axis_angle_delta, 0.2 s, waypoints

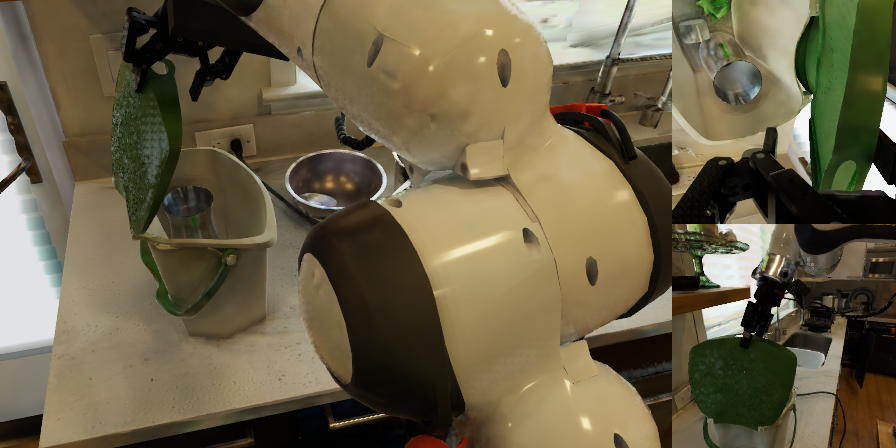R 562 232 401, 16 42 -89, -25 89 38, 64. Camera -165 145 770, 75 -14 -64, -17 -98 1

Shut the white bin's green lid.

position: 0.9 -3.4 -2.4; rotation: 0.97 0.23 0.01 11.1; gripper: 6.5
